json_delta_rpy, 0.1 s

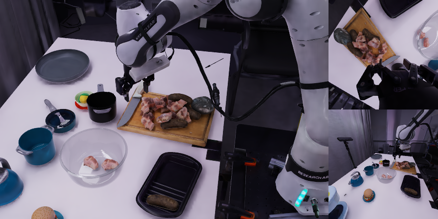R 553 -238 168, 0 -2 -100, 66 75 -1, 77. Camera 260 712 970, 15 -74 -66, -98 -20 0

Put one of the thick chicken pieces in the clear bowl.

{"arm": {"position": {"x": -0.4, "y": -1.1, "z": 0.1}, "rotation": {"roll": 0.0, "pitch": 0.0, "yaw": -0.2}}}
